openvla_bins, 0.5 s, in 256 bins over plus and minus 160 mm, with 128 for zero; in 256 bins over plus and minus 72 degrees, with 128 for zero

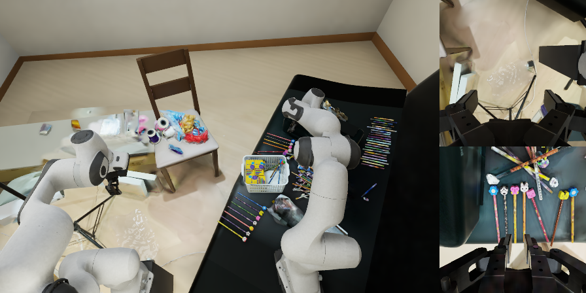R 428 -106 1477, -15 48 86, -48 73 -49, 18. L -419 155 1039, 4 57 82, 6 82 -57, 85. Camera 1369, -3 -56 -83

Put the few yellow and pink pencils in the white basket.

133 178 205 135 119 135 55 128 128 128 128 128 128 255
